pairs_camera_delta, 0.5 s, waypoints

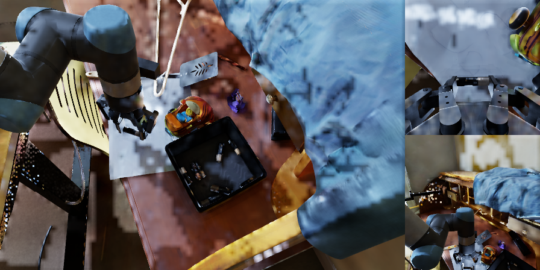R -163 -12 748, -5 57 82, 94 30 -15, 45. Camera 704, 0 -46 -89

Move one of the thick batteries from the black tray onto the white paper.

position x=-1 y=+8 z=+19 rotation rx=+0.0 ry=-0.2 rz=-0.6 grip=-40
